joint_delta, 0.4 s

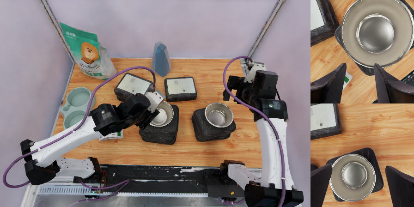R joints -5 61 73 -51 -5 5, 287 -316 281, 79 1 -62, -7 -99 -11, 85. L joints -60 70 76 -51 -18 -3, 201 62 253, 60 -42 -68, -70 -69 -19, 46. Camera -156 6 947, 51 2 -86, 2 -100 -1

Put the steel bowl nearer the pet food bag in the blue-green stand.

L405615612465393443499
